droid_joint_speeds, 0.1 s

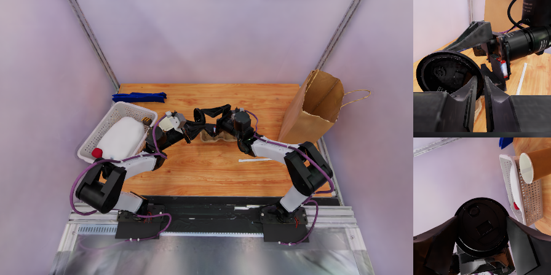R joints 35 95 50 36 -14 104, 356 37 229, 64 75 -15, -30 7 -95, 72. L joints -26 80 30 61 34 -6, 310 43 240, 49 -86 16, -87 -49 1, 10. Camera -172 12 954, 51 1 -86, 1 -100 -1

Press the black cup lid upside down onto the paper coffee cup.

[-0.01, 0.04, 0.00, 0.04, -0.07, -0.01, 0.25, 0.00, 0.00, 0.00, 0.00, 0.00, 0.00, 0.67]
